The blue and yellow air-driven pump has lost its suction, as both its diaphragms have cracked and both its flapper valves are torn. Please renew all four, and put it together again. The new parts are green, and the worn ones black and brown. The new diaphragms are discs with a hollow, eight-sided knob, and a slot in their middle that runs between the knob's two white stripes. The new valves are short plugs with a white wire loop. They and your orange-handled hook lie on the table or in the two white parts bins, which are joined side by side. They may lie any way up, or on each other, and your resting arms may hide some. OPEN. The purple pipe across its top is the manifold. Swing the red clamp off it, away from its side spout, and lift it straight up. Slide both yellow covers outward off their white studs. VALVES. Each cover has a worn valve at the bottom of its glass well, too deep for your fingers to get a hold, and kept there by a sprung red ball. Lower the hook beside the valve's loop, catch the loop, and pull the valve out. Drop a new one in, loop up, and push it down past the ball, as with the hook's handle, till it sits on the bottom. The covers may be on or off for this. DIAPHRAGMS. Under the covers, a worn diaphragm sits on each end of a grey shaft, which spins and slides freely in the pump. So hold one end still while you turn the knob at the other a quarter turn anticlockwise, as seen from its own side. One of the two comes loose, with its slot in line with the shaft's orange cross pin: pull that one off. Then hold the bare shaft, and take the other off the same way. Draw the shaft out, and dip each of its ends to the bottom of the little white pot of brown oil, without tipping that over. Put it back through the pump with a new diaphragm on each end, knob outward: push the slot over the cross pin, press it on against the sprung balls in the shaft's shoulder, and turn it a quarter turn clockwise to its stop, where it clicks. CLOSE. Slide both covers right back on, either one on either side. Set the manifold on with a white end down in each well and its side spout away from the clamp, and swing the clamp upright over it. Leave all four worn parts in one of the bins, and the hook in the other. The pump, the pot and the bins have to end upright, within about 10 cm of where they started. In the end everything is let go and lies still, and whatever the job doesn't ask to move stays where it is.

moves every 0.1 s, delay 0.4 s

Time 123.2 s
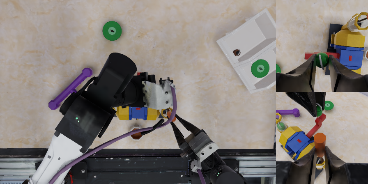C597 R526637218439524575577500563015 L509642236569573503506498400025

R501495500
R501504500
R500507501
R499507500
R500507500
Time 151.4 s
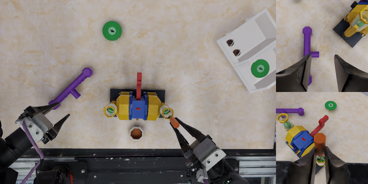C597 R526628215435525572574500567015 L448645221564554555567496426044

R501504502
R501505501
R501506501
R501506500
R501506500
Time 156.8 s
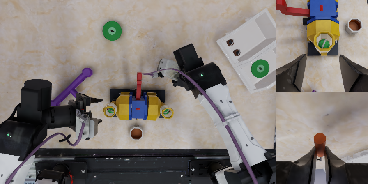C597 R558686240514599500529496596015 L475652218585552496496499400061

R504499492496499497490
R502499495
R501499498
hold
R499499502
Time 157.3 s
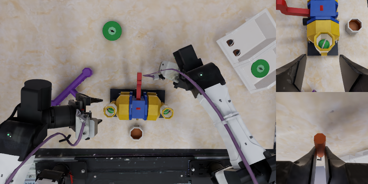C597 R560686237518598496527499596015 L475652218585552496496499400061

R498499503
R498499503
R498499503
R499499503
R499499503
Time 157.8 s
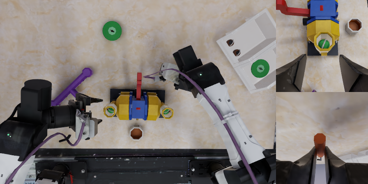C597 R561686236519598494527501596015 L475653218585552496496499400061

R499499503
R498499503
R498505503 L508508498501499500500
R498510502 L515514497502498499500
R499511501 L516513498503498499500
R499514501 L518505504507499498500
R500515500 L517496511509498497500
R500517498 L517497511508499498500
R501515496 L513496509507499498500
R501511496 L511495509507499499500
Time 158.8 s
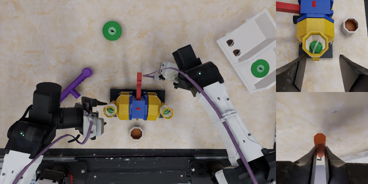C597 R560687237519598495527500596015 L478659214585552494497494400061

R501507497 L510497508506499499500
R501506497 L510498506505499499500
R501506496 L511498506505500499500
R501506496 L511498506505500499500
R501505496 L511497507505500499500
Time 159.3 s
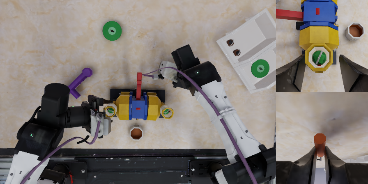C597 R560690238519598495527499596015 L483661216585552497498497400061

R500503498 L508498506505500499500
L505498506504499499500
L503498506504499499500
L503497505504500499500
L503496505504500499500
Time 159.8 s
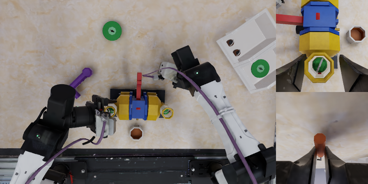C597 R560692237519598495527500596015 L486661216586551497498498400061

L503496505504500499500
L503496504504500499500
L502497503
L501497502
L500498501
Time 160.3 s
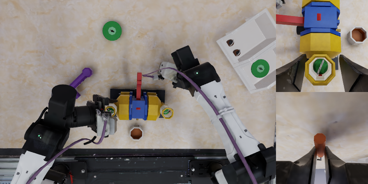C597 R560692237519598495527500596015 L486662216586551498499499400061

L500498500
L500498499
L500498499
hold
hold
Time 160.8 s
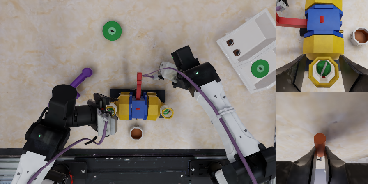C597 R560692237519598495527500596015 L487661217586551499499501400061

hold
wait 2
R500500499500500501517 L500501499499500501460
R500500499500500501517 L499501500499500501460
R500500500500499501516 L499501499499500501460
R500498502 L499500501500500500466
